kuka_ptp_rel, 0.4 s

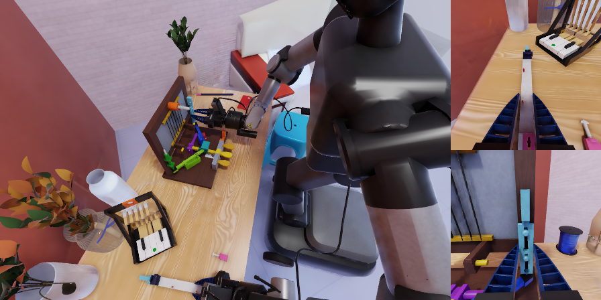R joints -40 -30 84 -71 61 73 41, 522 -154 138, 100 -1 1, -1 -100 0, 26. L joints 23 56 -16 -79 49 -19 84, 305 511 40, 86 6 -50, 7 -100 0, 24. Camera 220 458 796, 13 -55 -83, -97 -22 -1

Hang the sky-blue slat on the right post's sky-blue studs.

R: PTP_REL {A1 -0.13, A2 -0.07, A3 -0.09, A4 -0.09, A5 0.01, A6 0.11, A7 -0.03}
R: GRIP(38.8)
L: GRIP(24.0)
